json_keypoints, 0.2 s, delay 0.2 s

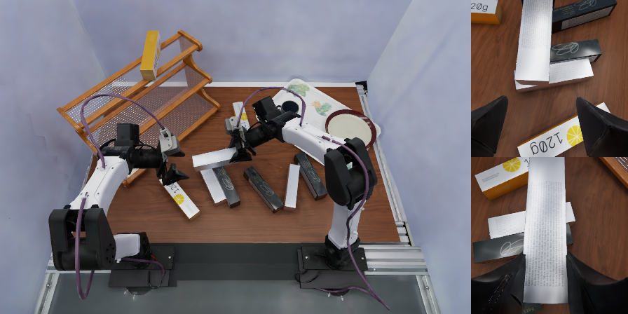R 308 26 142, -20 87 -46, 97 23 0, 38. L 263 177 162, 25 -87 -42, -96 -27 -1, 79. Camera -168 16 966, 49 -1 -87, 0 -100 1
{"right": {"points": [331.5, -77.5, 197.0, 279.3, 19.8, 141.8, 335.8, 33.0, 142.0]}, "left": {"points": [233.2, 281.5, 211.7, 215.1, 163.4, 160.9, 310.4, 189.7, 162.2]}}

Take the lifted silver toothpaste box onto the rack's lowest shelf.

{"right": {"points": [331.0, -74.6, 207.6, 293.6, 28.2, 157.4, 312.9, 33.4, 157.7]}, "left": {"points": [234.8, 278.9, 212.8, 215.5, 160.4, 162.8, 312.1, 186.3, 164.2]}}
